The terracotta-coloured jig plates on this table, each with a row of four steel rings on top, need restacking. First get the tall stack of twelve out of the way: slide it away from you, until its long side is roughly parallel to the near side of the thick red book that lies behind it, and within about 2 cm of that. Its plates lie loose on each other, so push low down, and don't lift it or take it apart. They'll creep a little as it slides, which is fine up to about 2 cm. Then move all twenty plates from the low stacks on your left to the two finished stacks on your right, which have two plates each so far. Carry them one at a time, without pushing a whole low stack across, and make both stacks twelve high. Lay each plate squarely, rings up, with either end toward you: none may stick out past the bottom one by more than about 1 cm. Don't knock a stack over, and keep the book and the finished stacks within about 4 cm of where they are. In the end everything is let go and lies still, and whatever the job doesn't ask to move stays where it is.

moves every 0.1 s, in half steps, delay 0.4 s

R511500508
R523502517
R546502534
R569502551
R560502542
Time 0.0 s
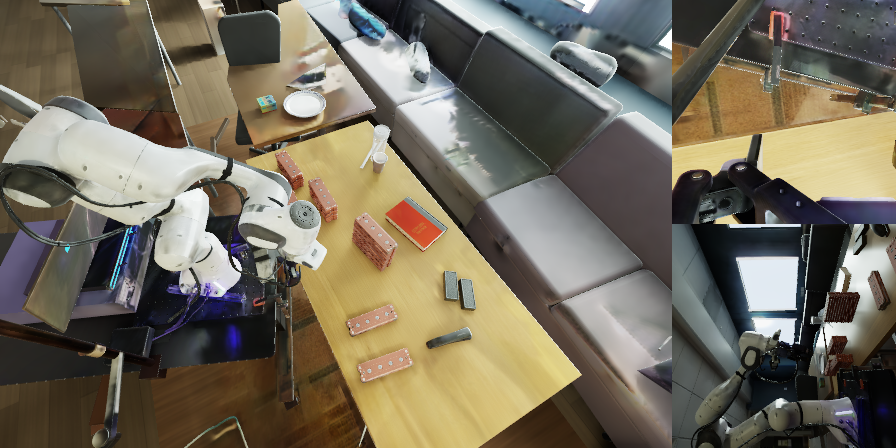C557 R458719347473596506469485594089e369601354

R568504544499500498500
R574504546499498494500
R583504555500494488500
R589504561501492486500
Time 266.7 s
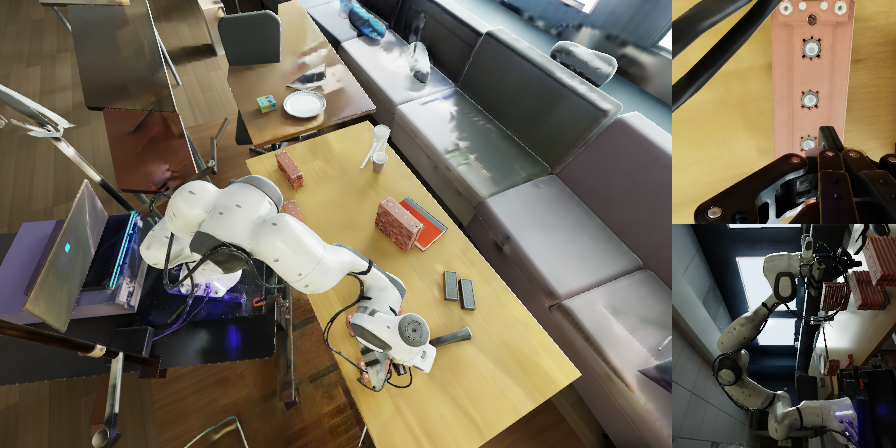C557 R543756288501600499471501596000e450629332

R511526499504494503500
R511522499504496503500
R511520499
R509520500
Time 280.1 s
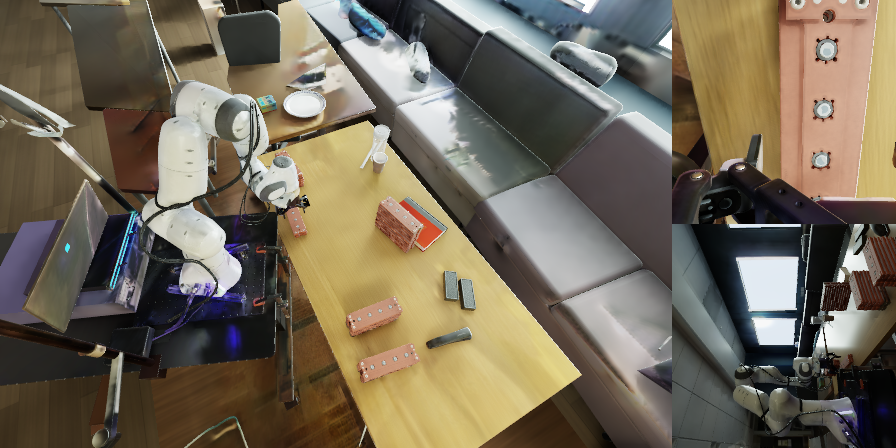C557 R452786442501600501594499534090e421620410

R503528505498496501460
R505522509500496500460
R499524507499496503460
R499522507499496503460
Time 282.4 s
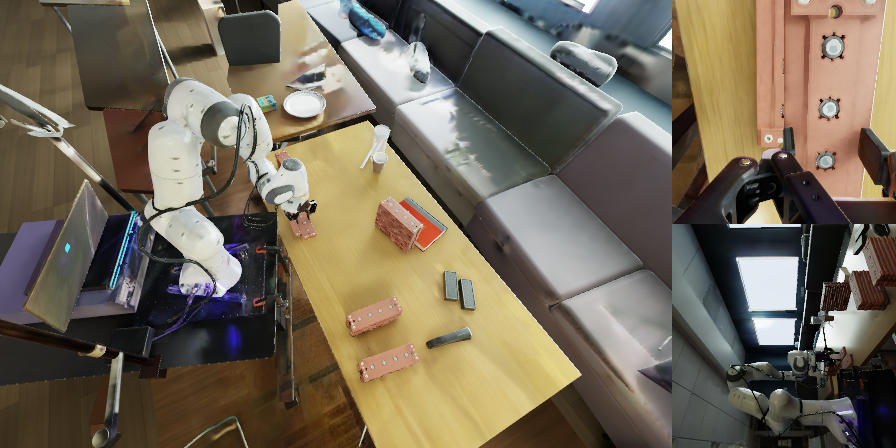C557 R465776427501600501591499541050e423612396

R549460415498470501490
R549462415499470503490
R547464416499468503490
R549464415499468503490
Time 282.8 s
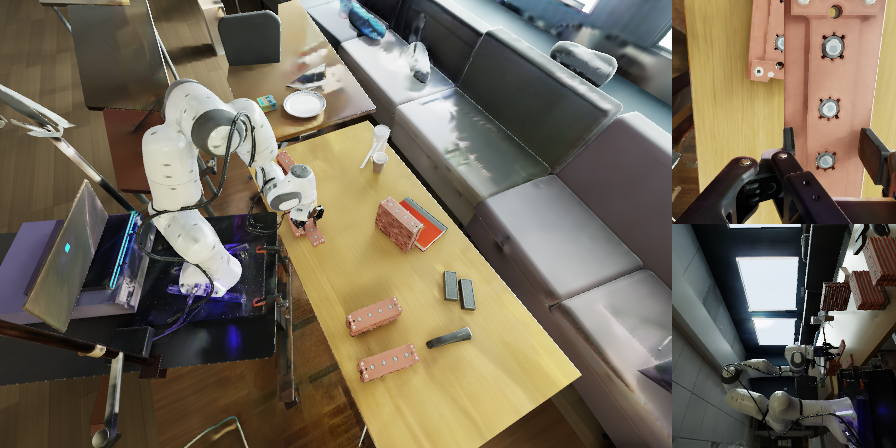C557 R473772416501600501586499551050e424609388

R549466415499466503490
R552466416498466501490
R555466417498466501490
R556468416498464501490
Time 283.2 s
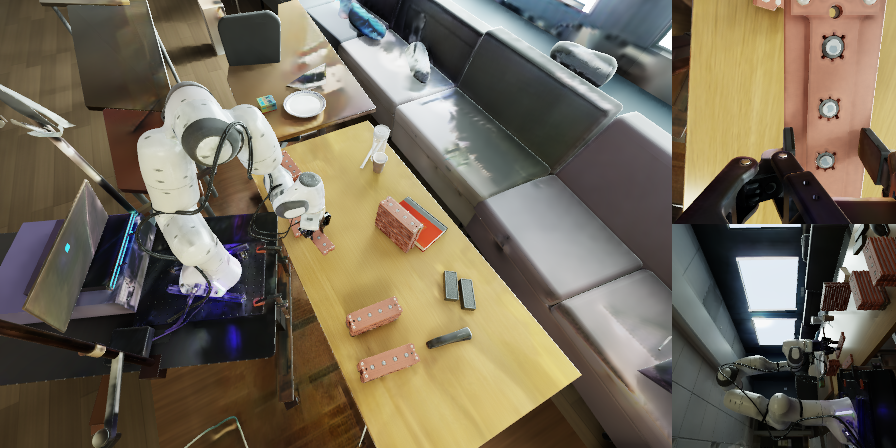C557 R481768403501600501579499562050e426607381

R556470416499464503490
R556472416499464503490
R555472414499464503490
R555474414498464501490
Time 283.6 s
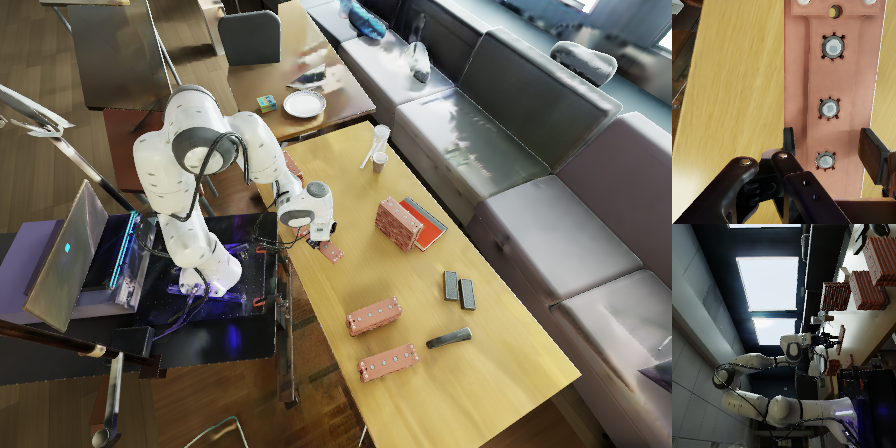C557 R488765391501600501568499573050e426606375

R556474416498464501490
R555476414499462503490
R554478413497462504490
R556480412497462504490
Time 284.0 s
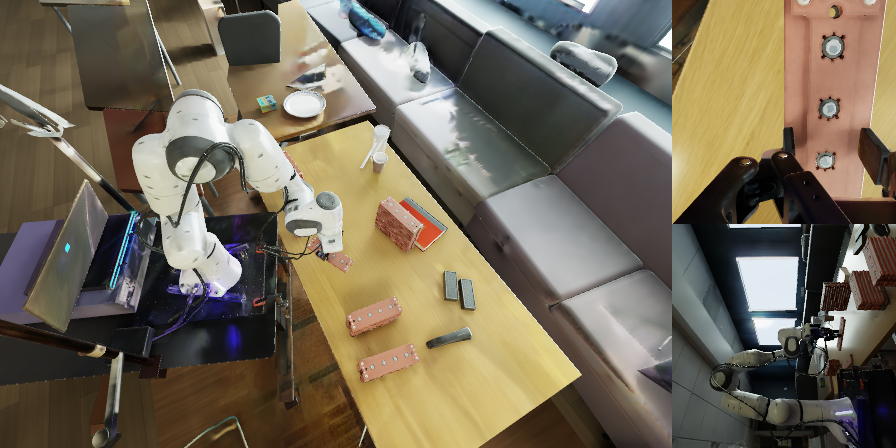C557 R496763379501600501556499583050e427606369

R556484412497464504490
R558488411497462504490
R557490409497464504490
R557492409497464504490
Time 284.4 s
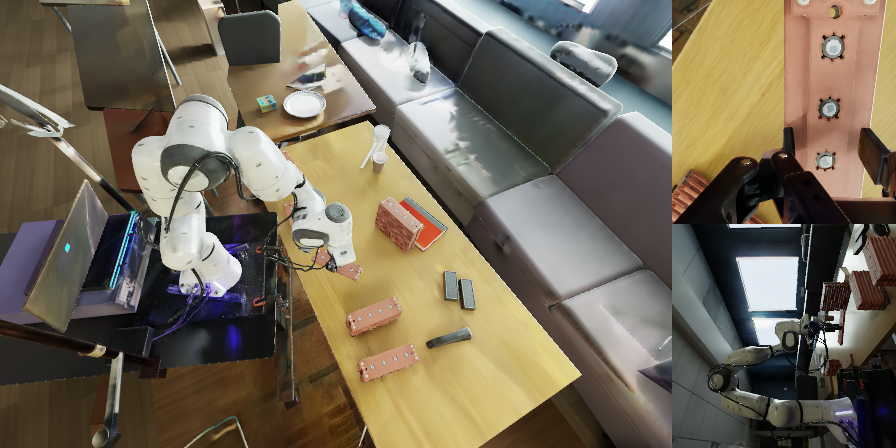C557 R502760368501600501543499590050e428606366

R557494409497464504490
R557496409497464504490
R557496409499464503490
R557496409499466503490
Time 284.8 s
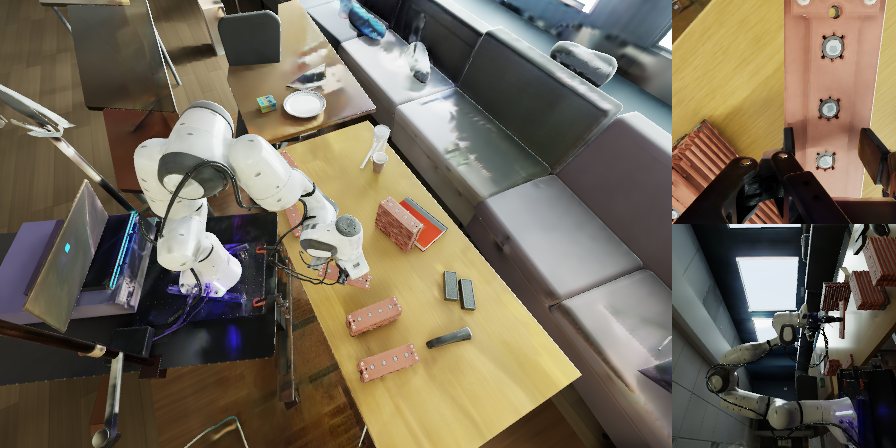C557 R510757354501600501525499597050e431607361

R555498410499466503490
R556498412499468503490
R556498412500468504490
R558500411500470504490
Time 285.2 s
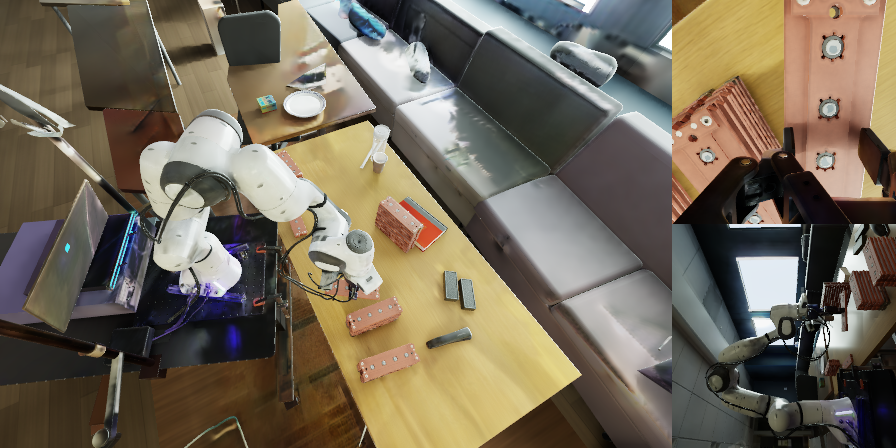C557 R517756341501600500510499600050e434609357

R557500409500472504490
R558502406499472503490
R556504407499472503490
R555506405499474503490
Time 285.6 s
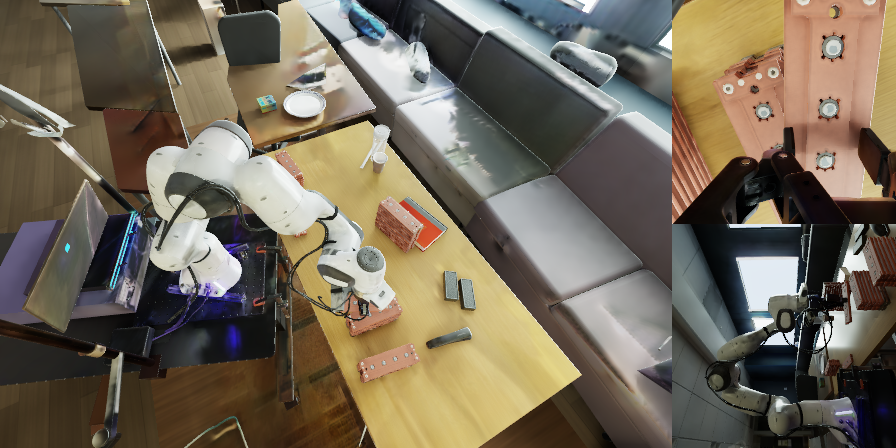C557 R524755328501600500495500600050e438612352

R553508406500476504490
R553508406500476504490
R554510404500478504490
R553512406499480503490
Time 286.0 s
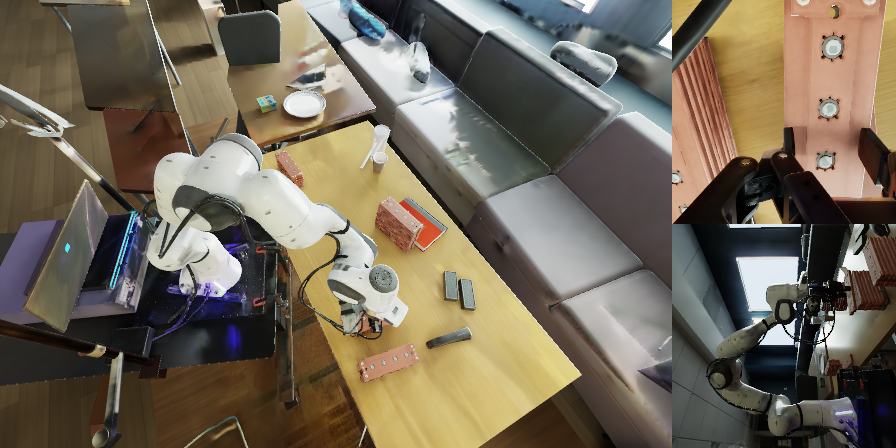C557 R530754315502600500483500599050e442616347

R541512429499484503490
R536514437499488503490
R532514446500492504490
R530514447500494504490
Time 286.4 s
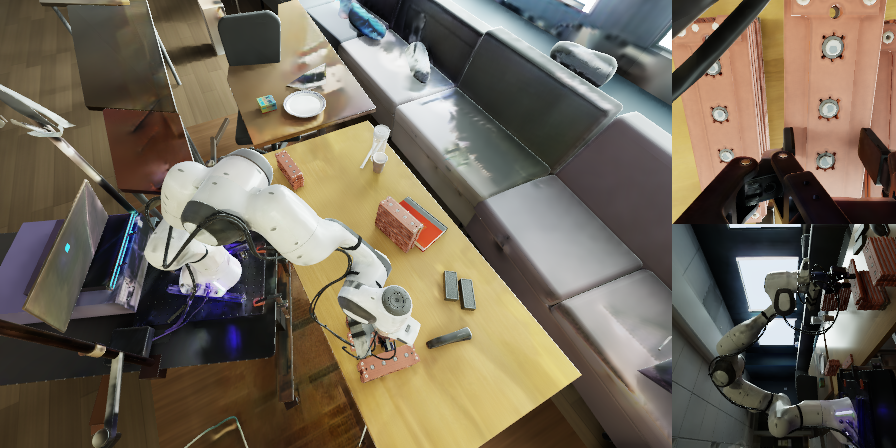C557 R536755302501600500474500597050e446621342

R527512453502494503490
R522514458
R519514464e523532487
R517514470e520530491
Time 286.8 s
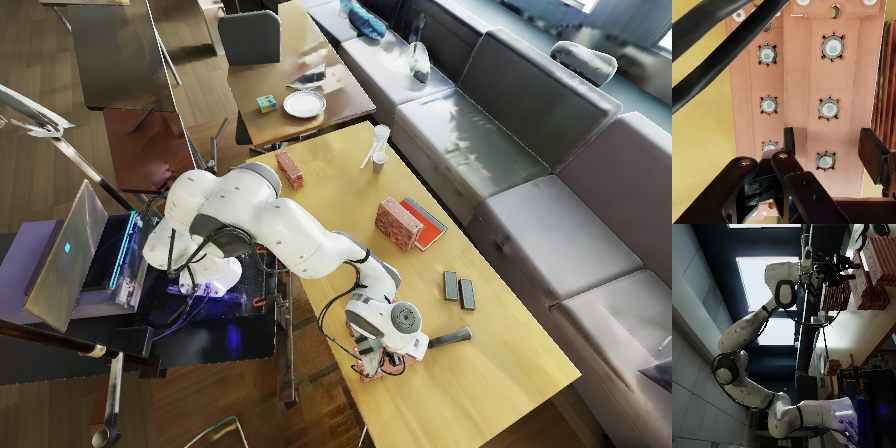C557 R540756294501600500471500596050e450626338

R517512472
R514510476
R512512477
R511516478
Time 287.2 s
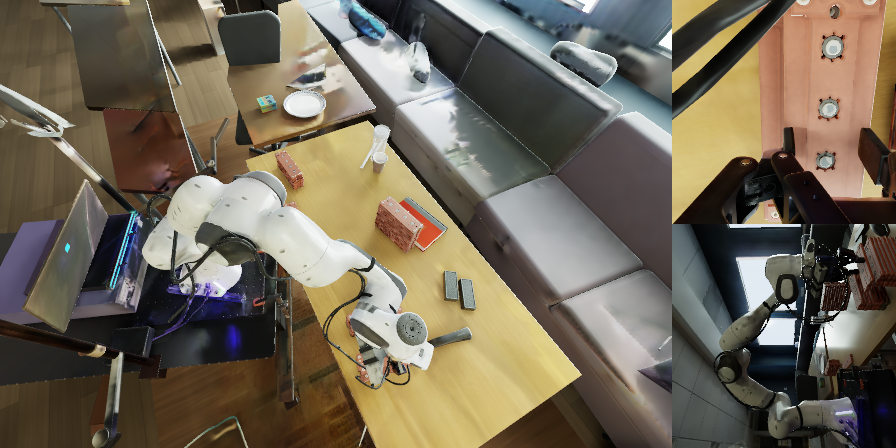C557 R542758290501600500470500596050e452629336

R507516480
R506512483
R506508485
R506504485
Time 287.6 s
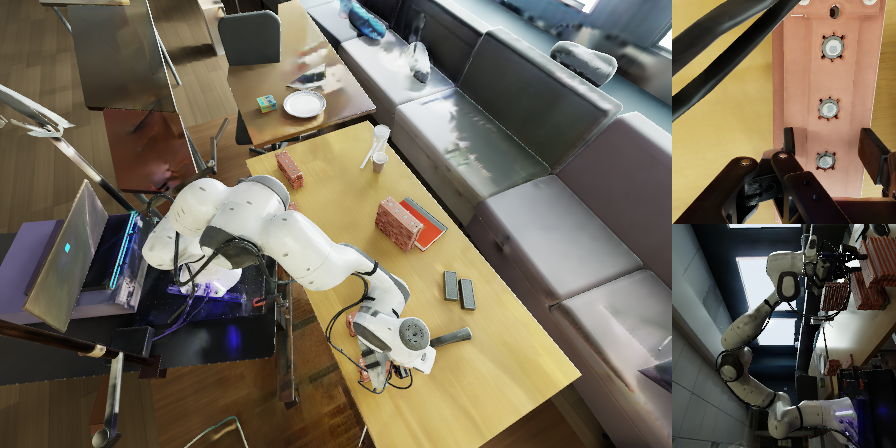C557 R543759288501600500470500595050e453631335

R506504485
R504504486
R505504488
R502504492
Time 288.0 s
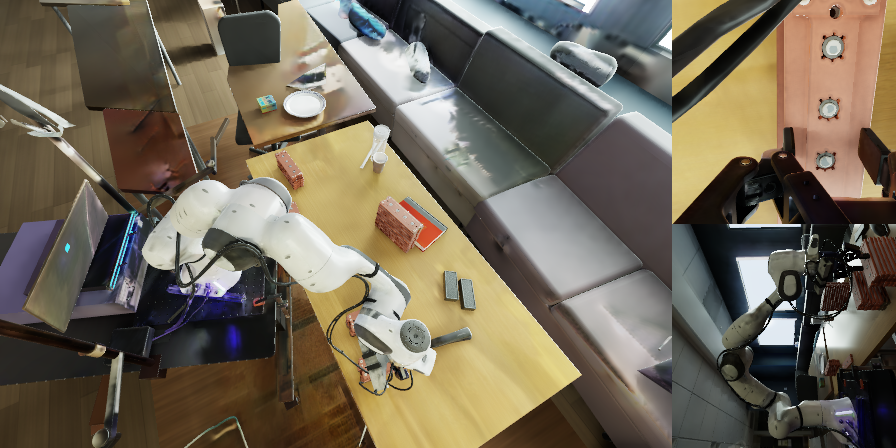C557 R544760287500600500470500595050e454632335

R502504495
R501504497
R501504497
R499504498
